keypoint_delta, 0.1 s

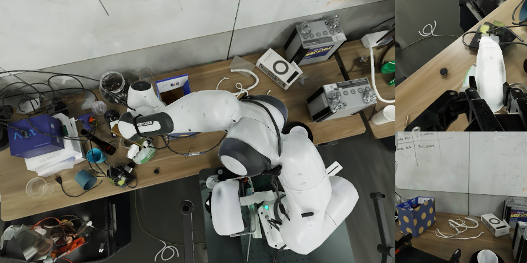R -271 1069 210, -22 87 -45, -89 0 45, 33. Camera 1309, 0 97 25, 100 0 0

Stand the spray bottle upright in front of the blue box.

R501477498470500514529500484
